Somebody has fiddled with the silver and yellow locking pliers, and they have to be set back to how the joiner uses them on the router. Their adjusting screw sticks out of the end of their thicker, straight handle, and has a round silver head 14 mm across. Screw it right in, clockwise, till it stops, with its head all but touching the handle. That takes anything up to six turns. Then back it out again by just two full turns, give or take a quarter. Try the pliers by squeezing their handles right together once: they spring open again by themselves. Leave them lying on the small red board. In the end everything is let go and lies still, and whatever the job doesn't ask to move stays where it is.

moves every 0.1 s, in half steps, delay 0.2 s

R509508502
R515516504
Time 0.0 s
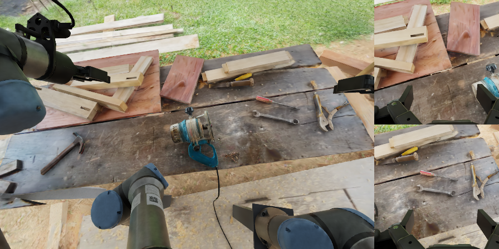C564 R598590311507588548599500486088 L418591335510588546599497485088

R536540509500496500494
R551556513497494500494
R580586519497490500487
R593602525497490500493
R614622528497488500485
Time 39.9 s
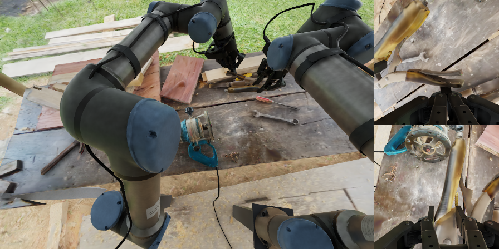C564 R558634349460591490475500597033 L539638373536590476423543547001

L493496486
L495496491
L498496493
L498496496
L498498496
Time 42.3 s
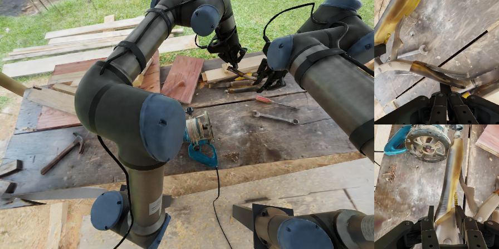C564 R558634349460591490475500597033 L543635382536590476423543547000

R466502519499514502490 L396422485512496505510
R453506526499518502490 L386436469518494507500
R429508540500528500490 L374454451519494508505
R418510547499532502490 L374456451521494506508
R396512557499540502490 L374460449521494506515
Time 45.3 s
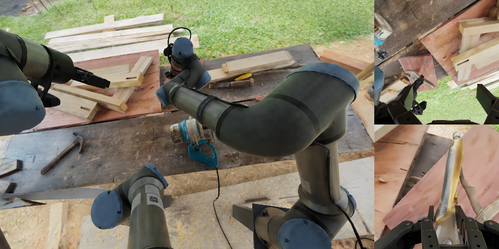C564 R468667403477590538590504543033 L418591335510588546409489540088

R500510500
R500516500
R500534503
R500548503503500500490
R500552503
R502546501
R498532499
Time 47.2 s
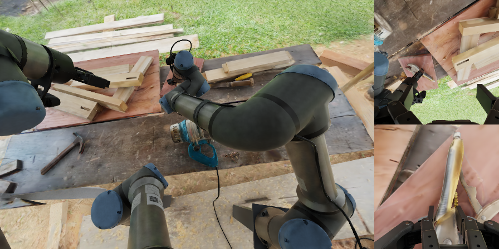C564 R467681403477589539590504543033 L418591335510588546409489540088

R500500500500500500508
R500492500
R500482500
R500454500
R499430502
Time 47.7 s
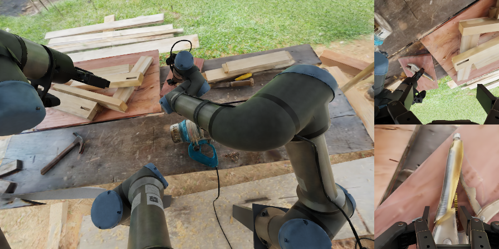C564 R468681403477589539590504543045 L418591335510588546409489540088

R498400493496500499512
R497386485491500495512
R494384472485500493528
R494398467482500490517
R494418469484500492527
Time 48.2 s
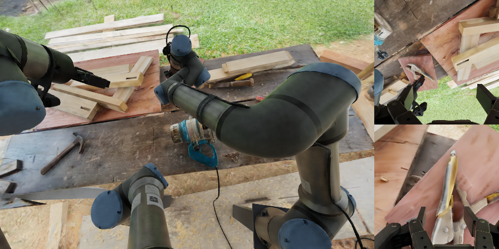C564 R468663401479591536590503543057 L418591335510588546409489540088

R495430475486500491514
R495454483493500496514
R496468489494500498500
R498486496
R498490499
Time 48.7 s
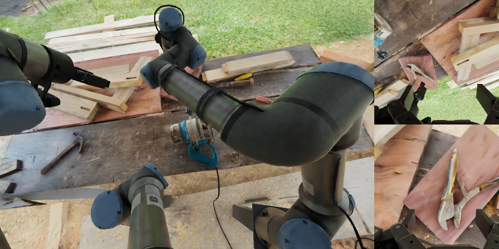C564 R467648396485595526590502543086 L418591335510588546409489540088

hold
hold
hold
hold
hold
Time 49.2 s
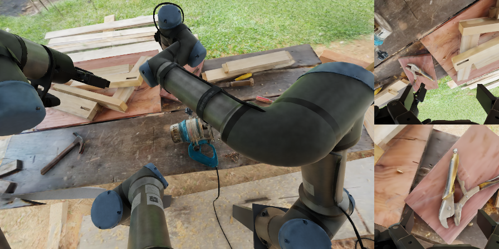C564 R467646395485596525590503543088 L418591335510588546409489540088

hold
hold
hold
hold
hold
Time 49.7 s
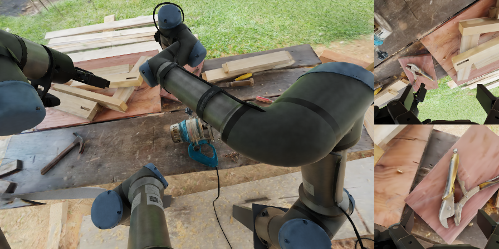C564 R467646395485596525590503543088 L418591335510588546409489540088

hold
hold
hold
hold
hold
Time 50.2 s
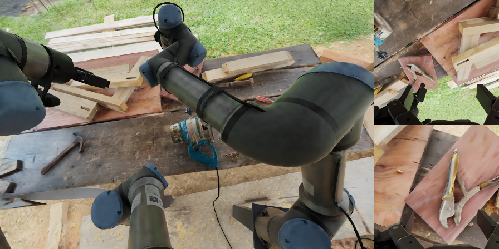C564 R467646395485596525590503543088 L418591335510588546409489540088

done
